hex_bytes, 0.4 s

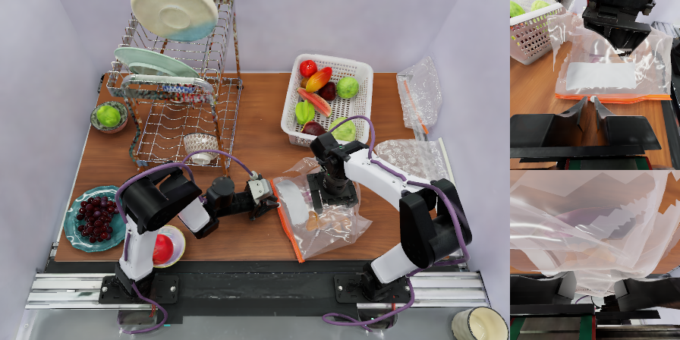R 221 896 379, 5 100 6, 99 -6 14, 63. L 64 919 413, 93 21 30, 30 0 -95, 14. Camera 954, 1 87 49, 100 -1 0

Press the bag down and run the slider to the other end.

80080080080080080042C8007FB7FC8088127FED7D
